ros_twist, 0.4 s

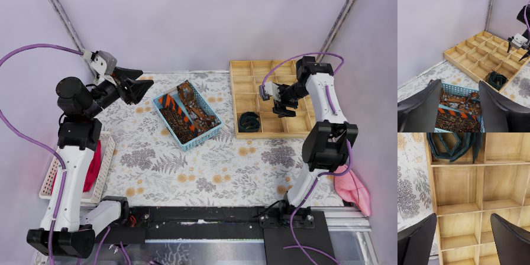R 390 -300 180, 17 43 -89, 98 2 20, 69. L 305 169 451, 70 -71 8, -71 -70 2, 47. Camera -171 -1 960, 50 2 -87, 1 -100 -2

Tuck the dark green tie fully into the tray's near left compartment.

right_twist: {linear: {x: -0.006, y: -0.012, z: 0.026}, angular: {x: -0.03, y: -0.07, z: -0.08}}
right_gripper: {position: 0.083}
left_twist: {linear: {x: 0.000, y: 0.000, z: 0.000}, angular: {x: 0.00, y: 0.00, z: 0.00}}
left_gripper: {position: 0.047}
